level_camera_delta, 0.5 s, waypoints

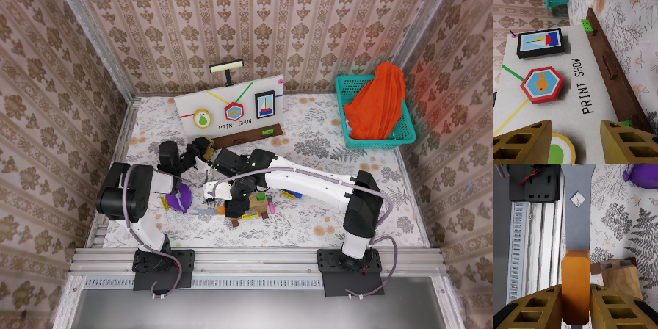R -74 778 285, -39 90 -20, -8 18 98, 18. L -155 836 554, 67 25 70, -12 96 -23, 36. Camera 949, -2 87 49, 100 3 0

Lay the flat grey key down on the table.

R457573483506506490488 L497487516505502494501
